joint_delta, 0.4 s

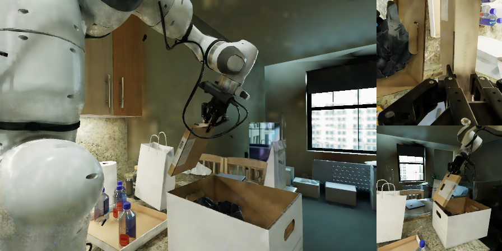R joints -7 0 -2 -104 34 100 -14, 568 52 497, 3 55 -83, 2 83 55, 20. Camera -101 -350 510, 81 59 0, 59 -81 -1

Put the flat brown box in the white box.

R462574471565529470448480
